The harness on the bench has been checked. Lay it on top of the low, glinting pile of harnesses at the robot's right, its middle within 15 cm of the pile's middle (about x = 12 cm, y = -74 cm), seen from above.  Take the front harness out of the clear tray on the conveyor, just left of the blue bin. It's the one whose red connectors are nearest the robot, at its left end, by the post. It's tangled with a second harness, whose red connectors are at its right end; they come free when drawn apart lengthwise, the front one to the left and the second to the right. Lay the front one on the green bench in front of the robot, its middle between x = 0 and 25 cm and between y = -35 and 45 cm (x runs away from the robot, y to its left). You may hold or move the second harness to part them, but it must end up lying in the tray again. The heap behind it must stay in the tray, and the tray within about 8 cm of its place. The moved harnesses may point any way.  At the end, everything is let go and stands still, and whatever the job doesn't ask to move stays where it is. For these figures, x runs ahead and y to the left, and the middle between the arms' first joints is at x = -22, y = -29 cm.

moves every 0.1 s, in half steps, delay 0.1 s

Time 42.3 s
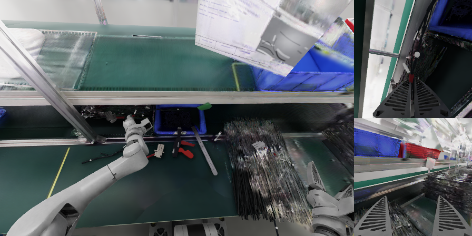C554 R659637287565515574575498434118e590603142 L435675375467542584535588469004e419603247

L506510434496506500497
L503506428498506500497
L505506426498506500497
L509510424498506500497
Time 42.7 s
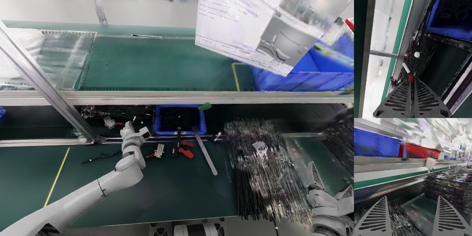C554 R659637287565515574575498434118e590603142 L436675362470543585534588467004e414599238

L507506422500506500497e481474445
L507510422498506500497e483470447
L505522416496506500497
L501516418496506498497
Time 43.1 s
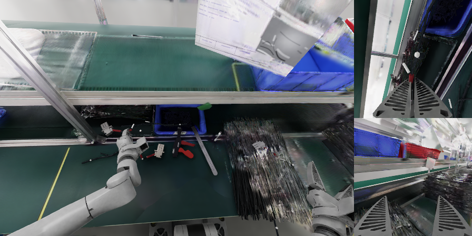C554 R659637287565515574575498434118e590603142 L436674349472542587532589467004e411593228

L499512424
L491510425e497460456
L487510425
L486536399494502500497e500490412
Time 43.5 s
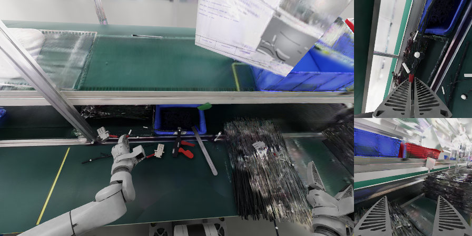C554 R659637287565515574575498434118e590603142 L435670340474540588532590469004e409584222

L480552376490502499497e497506382
L473550364488500499497e497512358
L463550355488498499497e500508348
L455546349488496499497e504494346
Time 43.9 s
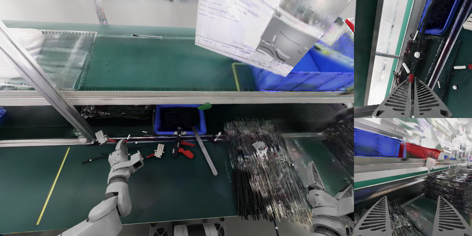C554 R659637287565515574575498434118e590603142 L434671329476539589531590469004e409584206

L455546351488496499497e507480356
L466544370488498499497e511474386
L481546395490498497497
L487540417
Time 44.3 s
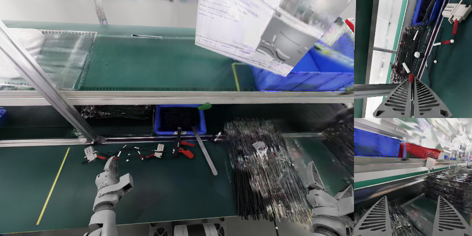C554 R659637287565515574575498434118e590603142 L427675308475542587530589466004e410582186

L488528439
L491544451
L497558456
L498552468
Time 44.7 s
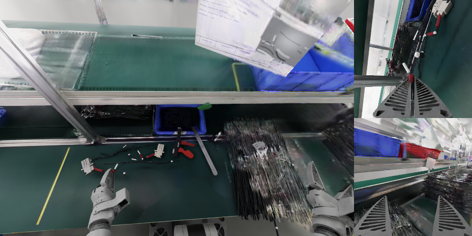C554 R659637287565515574575498434118e590603142 L425683296474544586531588464004e411581180

L499550482
L499560484
L498538496
L500516506
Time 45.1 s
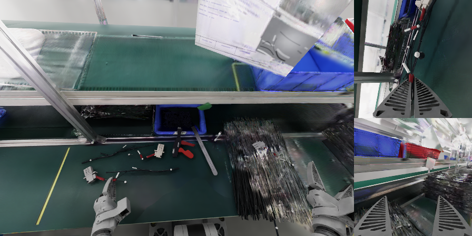C554 R659637287565515574575498434118e590603142 L424695290474544586531588464004e412587182

L504516504e504518496
L502512502502500498527e504512492
L502500504502500498527
L504500498500500498520
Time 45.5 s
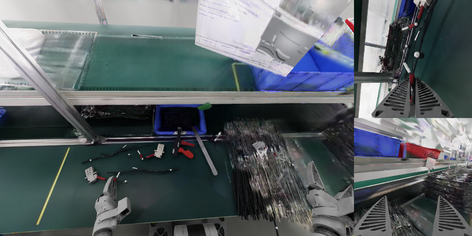C554 R659637287565515574575498434118e590603142 L424698291474543586531588465018e412589182

L504500496
L507496488
L511492483
L518474473
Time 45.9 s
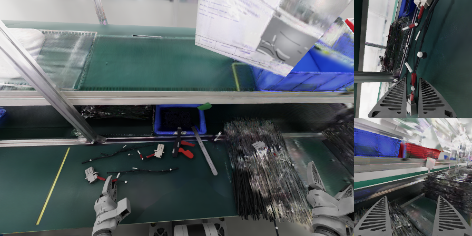C554 R659637287565515574575498434118e590603142 L424697290474543586531588465028e412588181

L520458467
L520446465
L520434471
L520452475
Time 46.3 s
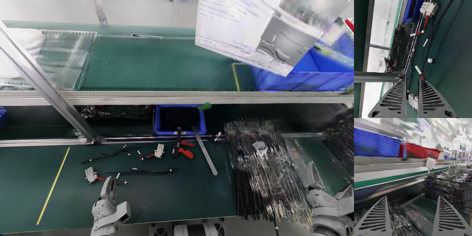C554 R659637287565515574575498434118e590603142 L427686287475542587531589466029e413582176

L515470477
L507488486
L503500492
L502502496
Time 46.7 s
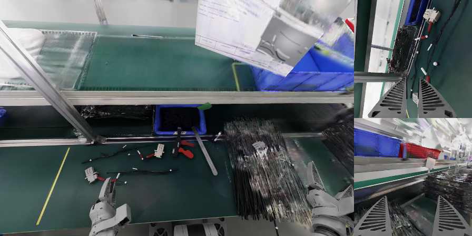C554 R659637287565515574575498434118e590603142 L429680284475543587532588465029e414576173

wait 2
L506502502500500496500
L513502509501498492500
L529500520503496480506
L544498529504494474506
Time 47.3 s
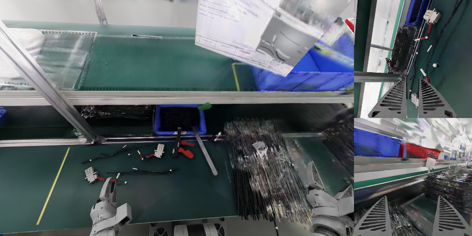C554 R659637287565515574575498434118e590603142 L431680285476544586535587466030e414576173

L556496538504494466507
L561494544504492462500
L563492548506492462505
L565490550506492462500
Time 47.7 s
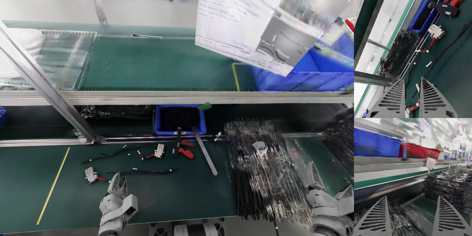C554 R659637287565515574575498434118e590603142 L441681291481548586556577469037e414581172

L563492552506492462505
L563492552508492464500
L563498552508492466500
L559500552508492468500e513566509
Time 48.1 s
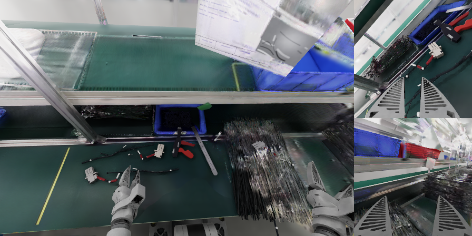C554 R659637287565515574575498434118e590603142 L454682299489550586575560475041e416590173

L553502553508492470505e515568511
L553508553506492468505
L553510551506494470505
L555510552506494470500
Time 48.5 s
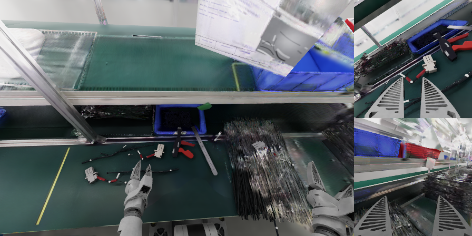C554 R659637287565515574575498434118e590603142 L466685307495549587588543480044e418603175

L532502534505496482500
L526498534505494484500
L534508528503494480500
L532506532505494480500
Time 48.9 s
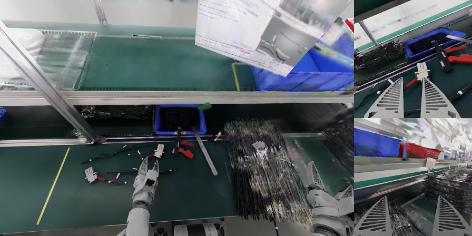C554 R659637287565515574575498434118e590603142 L474687314499548588594531484046e421612178

L519502521503498488500
L517502517501498490500
L519504515501498490500
L519506513501498490500
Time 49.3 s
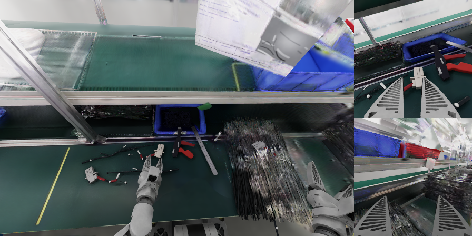C554 R659637287565515574575498434118e590603142 L478688318501547588596523486046e424617180

L515504513503498490500
L513502511503498492500
L512502507500498494500
L510502507
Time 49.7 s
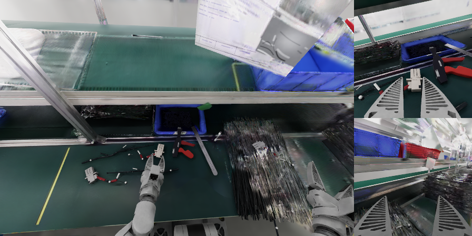C554 R659637287565515574575498434118e590603142 L481688320503546589598518487046e426621181

L510504507500498494500
L510506507500498494500e512514497
L510504505
L504500502
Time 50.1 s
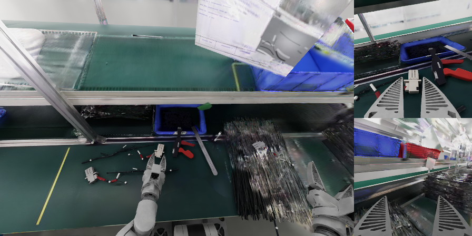C554 R659637287565515574575498434118e590603142 L483689321503546589598516488046e427623181

hold
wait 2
L501506508
L503514516
L502526530500498498500
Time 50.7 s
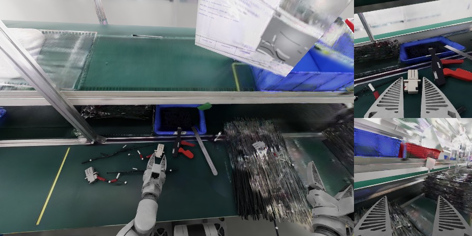C554 R659637287565515574575498434118e590603142 L483690322504546589598515488046e428624182

L501534542
L501536552
L500532556
L501522554
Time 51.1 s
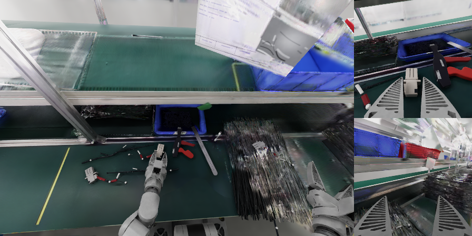C554 R659637287565515574575498434118e590603142 L484698329503547588598514489046e431630187

L501516548
L502508534
L501504520
L501500510502498500460e510510503
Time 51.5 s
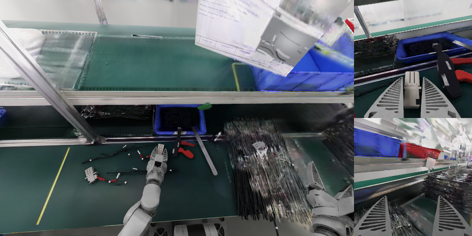C554 R659637287565515574575498434118e590603142 L484702336503546589598514489046e433634193

L502500504502498500460e508506499
L504500500500500498466
L500498500500500500466
L500498500500500500466
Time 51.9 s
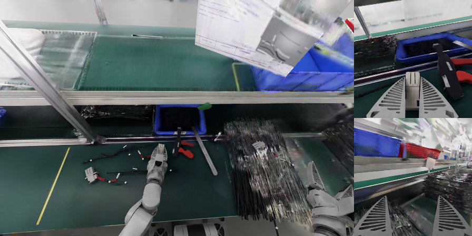C554 R659637287565515574575498434118e590603142 L484702337502545589598515490034e434635194

L500490502
L500480500
L504458504
L512446507
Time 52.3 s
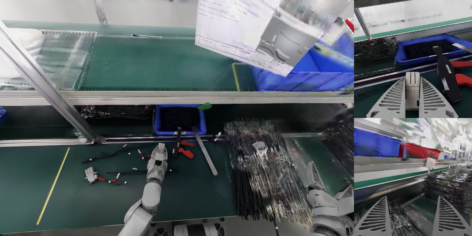C554 R659637287565515574575498434118e590603142 L485699338503545589598514490034e434634194

L521434515
L525430520500500504490
L521442519
L517460513
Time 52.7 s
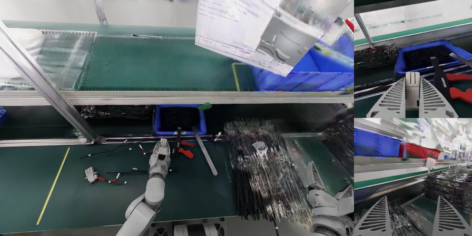C554 R659637287565515574575498434118e590603142 L488687340502546589598516490034e434635197

L510482505e512510505
L504494502e508506499
hold
hold
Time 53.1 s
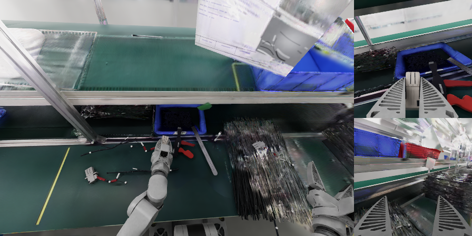C554 R659637287565515574575498434118e590603142 L490683341502546589598516490034e436637199

hold
L505498512
L515494523
L527492542
L533488556500496502490
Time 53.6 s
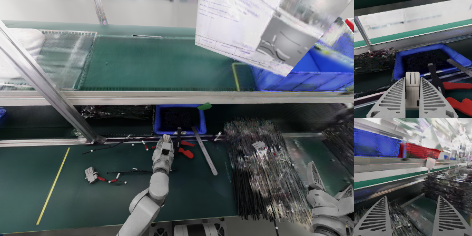C554 R659637287565515574575498434118e590603142 L493683344502546589598516489034e438639202

L529484554
L528482558
L530486562
L528486562
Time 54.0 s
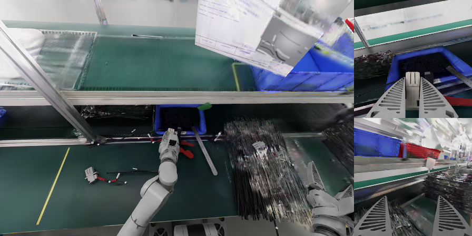C554 R659637287565515574575498434118e590603142 L499681355501546589598516490034e444643214

L520490567
L511496573502502502490
L510498567
L502498568502506500490
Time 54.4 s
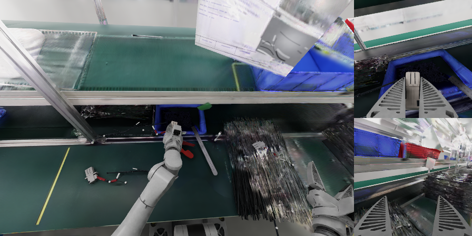C554 R659637287565515574575498434118e590603142 L503680368501546589598517490034e449644227

L499500574502508500490
L491502574502506500490e501484550
L485504571502506500490e499482546
L477506571500506500490
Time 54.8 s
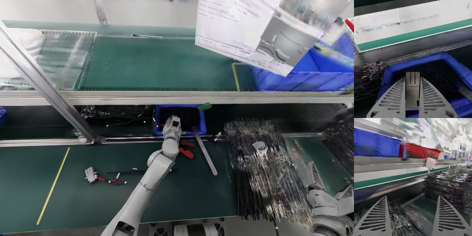C554 R659637287565515574575498434118e590603142 L503682381506546589597517485034e448641236

L476500557
L460502538502502500490
L442508522
L439510516
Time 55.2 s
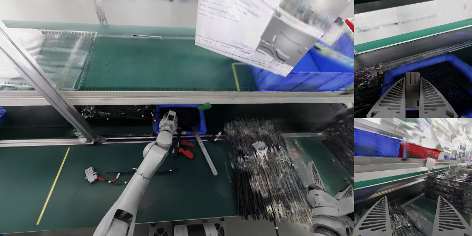C554 R659637287565515574575498434118e590603142 L496683390508546588597517482034e446637242

L443510508500500498490
L435512506
L428514503
L430518500
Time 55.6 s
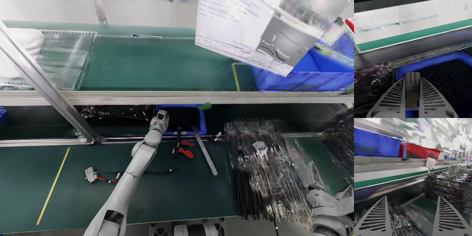C554 R659637287565515574575498434118e590603142 L484685392508546589597517482034e440634240

L428516499
L430516500500500498490
L430522500
L430528498e487496485
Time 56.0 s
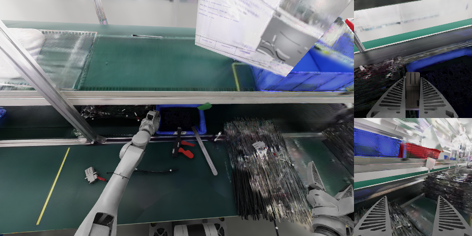C554 R659637287565515574575498434118e590603142 L469689393509546589597516482034e435631237

L438526498e491498487
L454540497
L460550497
L474544496
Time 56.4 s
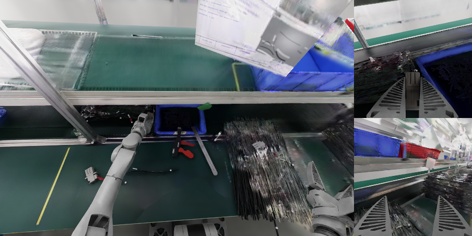C554 R659637287565515574575498434118e590603142 L459695392509546589597516482034e434631236

L492528499
L502510500502502500516
L504502500502502500516
L502500498500500500515
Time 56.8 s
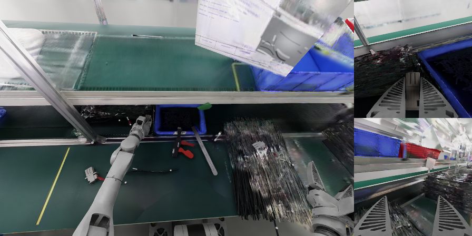C554 R659637287565515574575498434118e590603142 L457699392509545589597516482045e434631236

L500502496500500500505
L499492482
L496478470
L493464445
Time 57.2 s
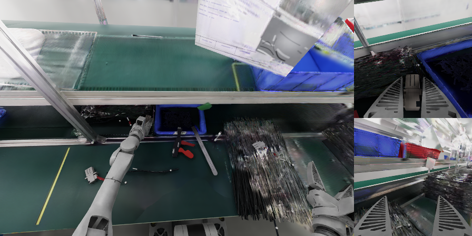C554 R659637287565515574575498434118e590603142 L457698390510545589597516482048e433631234

L493456425
L500456408
L504458398
L509472414
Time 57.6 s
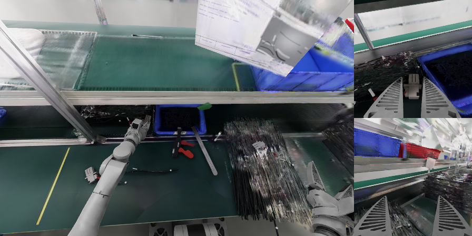C554 R659637287565515574575498434118e590603142 L455684375509544590597516483048e426628219

L510484433e492494441
L504496462e500502468
L505508482
L502506496
